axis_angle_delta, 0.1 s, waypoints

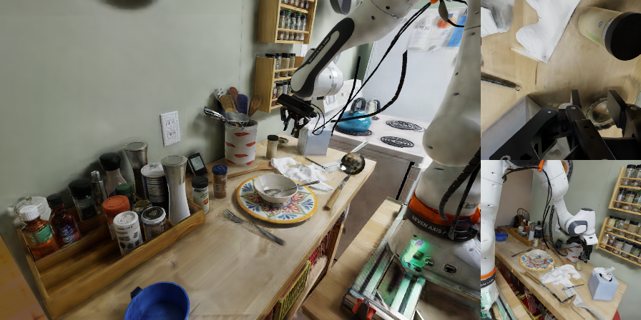R 560 -194 136, 29 -10 -95, 95 18 26, 35. Camera 21 661 468, 63 -64 -45, -70 -71 4

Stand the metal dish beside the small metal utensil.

position: 3.9 -4.9 -1.8; rotation: -0.36 -0.13 -0.93 11.3; gripper: 3.5
